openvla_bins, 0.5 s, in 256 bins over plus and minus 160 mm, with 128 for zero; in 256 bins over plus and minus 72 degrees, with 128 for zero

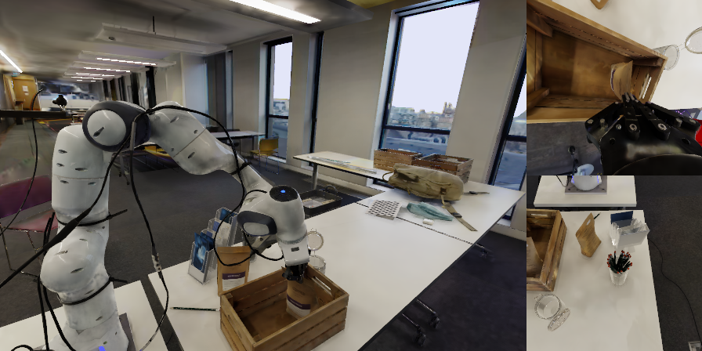R 117 328 816, 20 84 50, 64 -50 59, 3. Camera 720, 2 -96 -27

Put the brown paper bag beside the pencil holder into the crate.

129 128 128 128 128 128 1
